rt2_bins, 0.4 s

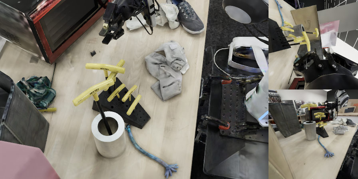R 602 34 260, 26 97 -2, 17 -2 99, 33. Camera 393 650 1026, 9 -50 -86, -98 -18 -1

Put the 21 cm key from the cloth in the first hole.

1 128 128 128 128 128 128 161
